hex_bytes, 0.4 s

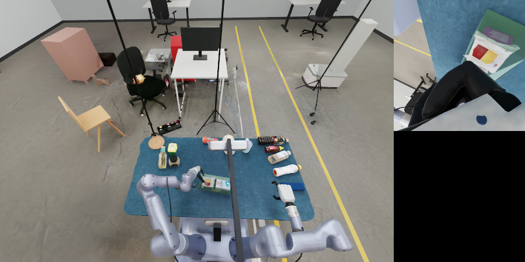R 476 1092 381, -46 79 41, -1 -47 88, 70, tips -23 85 129, -37 143 142, -32 79 89, -45 82 71, -59 81 57. L 16 1105 472, 62 73 -30, -3 40 92, 56, tips -2 88 128, 14 136 146, 18 81 91, 33 83 75, 50 82 65. Camera 1285, -2 77 63, 100 3 0

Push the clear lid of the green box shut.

80080080080080080043A8008008008008008008008008008008008008008008009177989557E58DE84775C800800800800800800800800800800800800800800800
